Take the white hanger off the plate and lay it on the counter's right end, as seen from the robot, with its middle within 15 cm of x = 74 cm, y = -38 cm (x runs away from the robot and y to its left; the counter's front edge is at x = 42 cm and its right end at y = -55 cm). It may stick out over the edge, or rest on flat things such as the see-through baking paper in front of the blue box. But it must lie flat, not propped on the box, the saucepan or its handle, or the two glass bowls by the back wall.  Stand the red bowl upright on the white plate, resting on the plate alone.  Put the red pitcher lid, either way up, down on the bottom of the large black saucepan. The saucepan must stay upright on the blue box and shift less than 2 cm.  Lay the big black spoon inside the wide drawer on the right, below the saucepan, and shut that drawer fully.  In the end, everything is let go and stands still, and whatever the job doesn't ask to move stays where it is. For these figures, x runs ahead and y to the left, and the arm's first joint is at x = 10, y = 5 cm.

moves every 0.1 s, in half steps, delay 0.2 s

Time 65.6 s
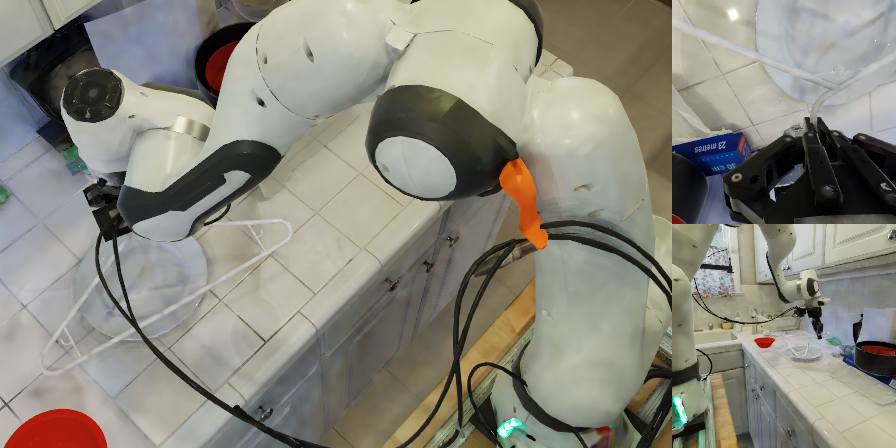C561 R424742396489598519411499454008e527620350

R501504490494502497493
R499502494
hold
R496500502
R494500503
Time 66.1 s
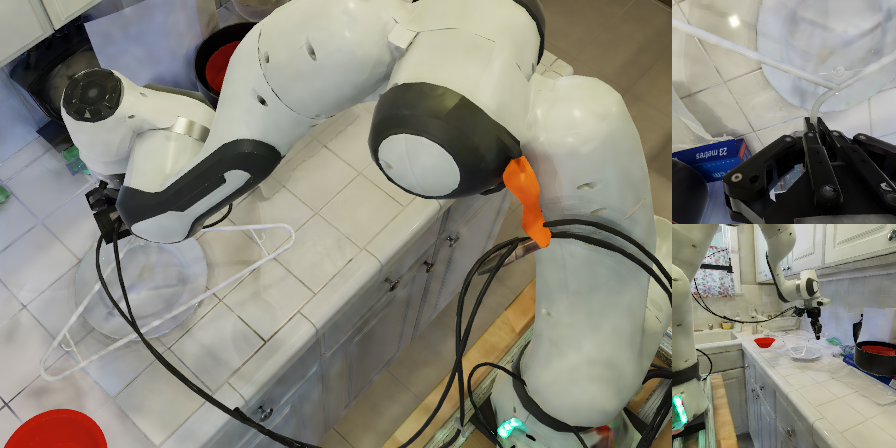C561 R425743394490598517411499455008e527619350

R494500503
R494500503
R494500501
R494502501
R496504500
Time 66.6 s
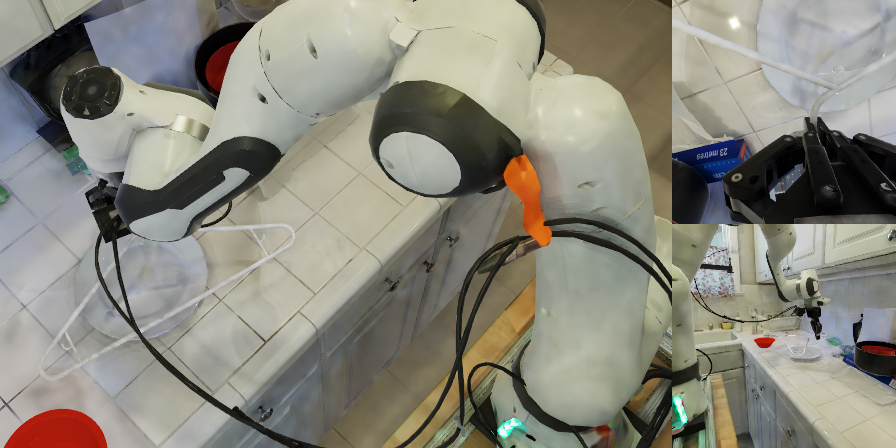C561 R425743394490598517411499455008e527619351

R496504500
R498504500
R498504500
hold
hold
hold
